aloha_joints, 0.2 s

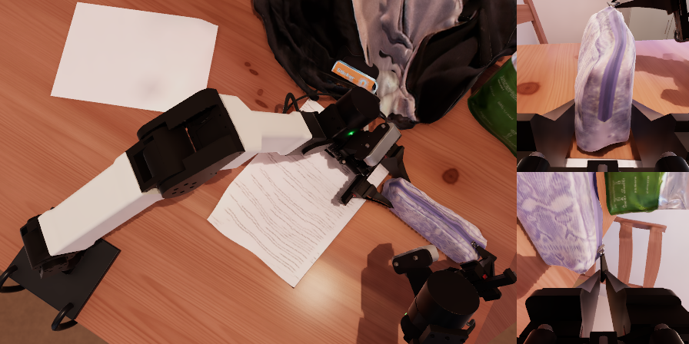R joints 22 83 22 26 43 -65, 338 -292 91, 81 -40 -43, 38 -22 90, 7. L joints -33 149 99 17 61 27, 388 -140 22, -16 -95 -27, -99 16 2, 46. Camera 147 11 753, 20 12 -97, 52 -86 0
[-0.581, 2.606, 1.724, 0.291, 1.059, 0.464, 0.52, 0.384, 1.441, 0.387, 0.450, 0.759, -1.133, 0.07]

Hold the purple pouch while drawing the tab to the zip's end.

[-0.586, 2.603, 1.719, 0.296, 1.060, 0.463, 0.02, 0.398, 1.490, 0.346, 0.597, 0.804, -1.108, 0.00]
